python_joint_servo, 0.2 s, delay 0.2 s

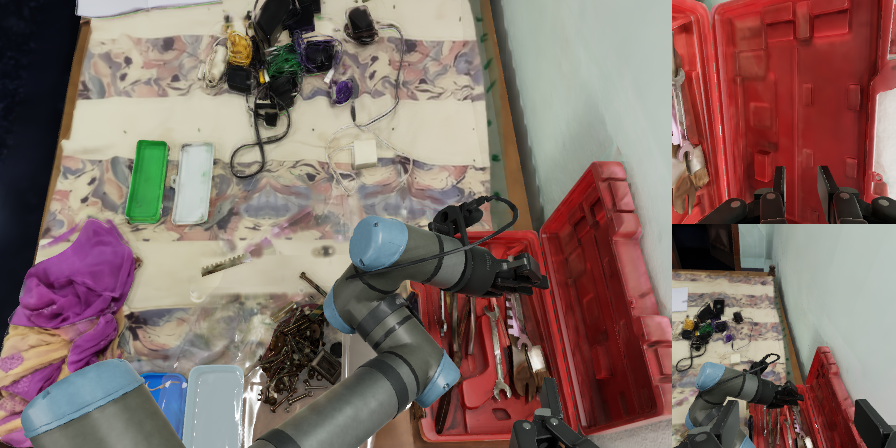R joints 68 -134 79 -90 -82 -13, 256 -225 727, 81 -18 -56, -14 -98 11, 88. L joints 38 -58 86 -171 -124 -69, 485 -341 284, -2 -87 -50, 3 -50 87, 28. Camera 195 -25 1153, 42 -1 -91, -1 -100 0
right.servo_j([1.189, -2.335, 1.383, -1.563, -1.427, -0.235])
right.gripper.move(0.088)
left.servo_j([0.664, -1.008, 1.509, -2.979, -2.169, -1.208])
left.gripper.move(0.028)

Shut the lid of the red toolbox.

left.servo_j([0.610, -0.925, 1.539, -3.539, -2.166, -1.470])
left.gripper.move(0.034)
